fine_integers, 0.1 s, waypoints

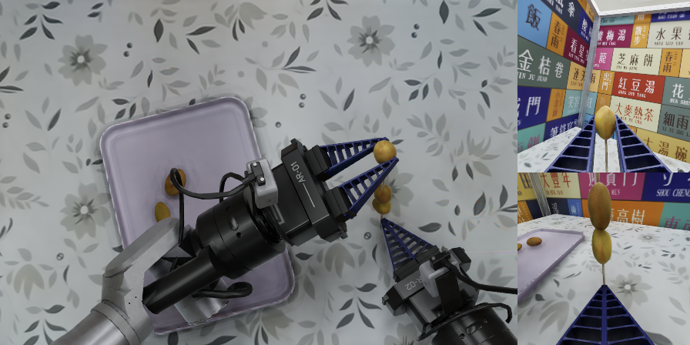R 348 -150 50, 85 49 -20, 50 -87 0, 2. L 389 -121 255, 38 -83 42, -93 -33 18, 24. Camera 134 28 1151, 26 -1 -97, -3 -100 0
34750,-15013,4968,-21353,-5715,-17397,156,38937,-12088,25508,11503,-5849,15763,2447

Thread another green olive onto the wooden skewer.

34874,-14922,5215,-21230,-5614,-17461,0,38868,-12112,25401,11474,-5840,15773,1887
